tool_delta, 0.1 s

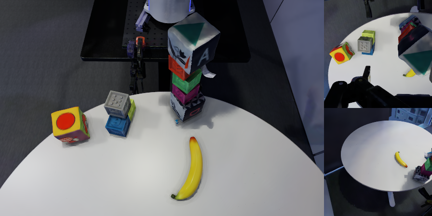R 13 227 345, -13 98 -13, 98 11 -18, 88. Camera 615, 0 89 45, 100 0 0

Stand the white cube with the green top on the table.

R495522508492502474500
